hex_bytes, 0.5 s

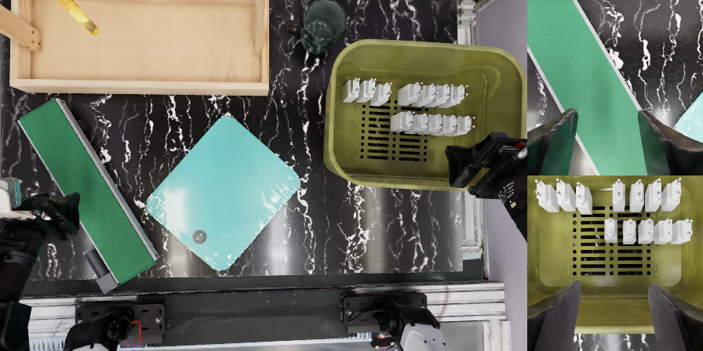R 348 471 46, 4 64 77, 100 0 -5, 56. L -354 572 -31, -2 59 81, 100 0 2, 51. Camera 741, 4 100 1, 100 -4 0

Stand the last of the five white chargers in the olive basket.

8027FD7F98058087FA5B78008008008008008006A6
